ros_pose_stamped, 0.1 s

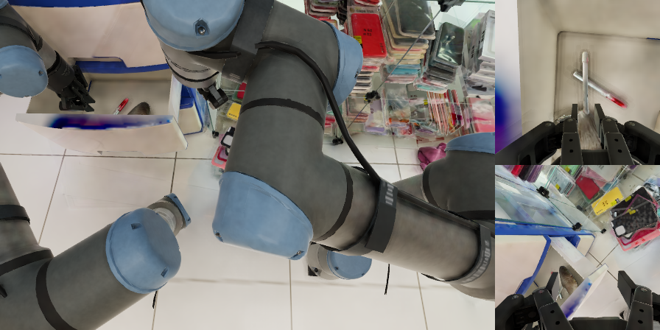R 305 74 542, 43 20 -88, -65 -61 -45, 70. L 363 426 330, 0 -2 -100, 99 14 0, 22. Camera -4 -40 945, 33 1 -94, 6 -100 1
right_pose: {position: {x: 0.3047, y: 0.0738, z: 0.5422}, orientation: {x: -0.884, y: 0.400, z: -0.158, w: 0.184}}
right_gripper: {position: 0.0696}
left_pose: {position: {x: 0.3632, y: 0.4259, z: 0.3301}, orientation: {x: 0.655, y: 0.756, z: -0.006, w: 0.007}}
left_gripper: {position: 0.0219}

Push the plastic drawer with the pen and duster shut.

right_pose: {position: {x: 0.3047, y: 0.0738, z: 0.5422}, orientation: {x: -0.884, y: 0.400, z: -0.158, w: 0.185}}
right_gripper: {position: 0.0697}
left_pose: {position: {x: 0.3601, y: 0.4272, z: 0.3689}, orientation: {x: 0.655, y: 0.755, z: -0.007, w: 0.007}}
